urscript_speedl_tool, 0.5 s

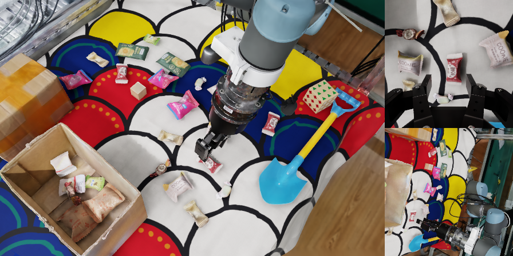R 72 665 322, -17 98 -9, 68 18 71, 55. Camera 744, 4 87 49, 100 -4 0

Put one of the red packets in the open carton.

speedl(in_tool([-0.005, 0.016, 0.103, -0.31, -0.09, 0.00]), a=5)
rq_move(94)
